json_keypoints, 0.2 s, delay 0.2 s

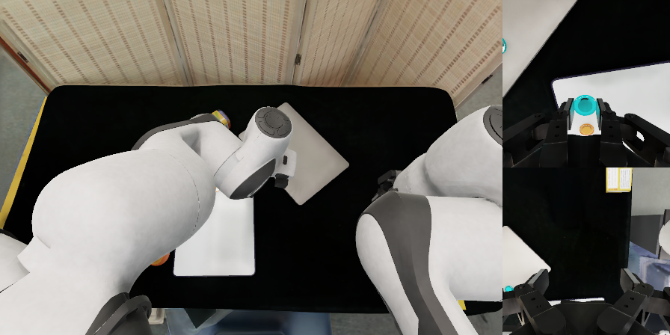R 325 -247 297, -1 1 -100, -100 1 1, 85. L 487 15 84, 4 17 -98, -99 12 -2, 26. Camera 183 -19 852, 41 3 -91, 3 -100 -2
{"right": {"points": [326.1, -248.5, 416.7, 377.3, -247.6, 296.2, 272.4, -246.6, 297.2]}, "left": {"points": [482.1, -5.5, 202.6, 463.6, 18.1, 84.1, 509.5, 12.4, 84.9]}}

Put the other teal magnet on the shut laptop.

{"left": {"points": [528.1, -84.2, 184.9, 520.0, -62.6, 66.7, 540.0, -64.8, 66.7]}}
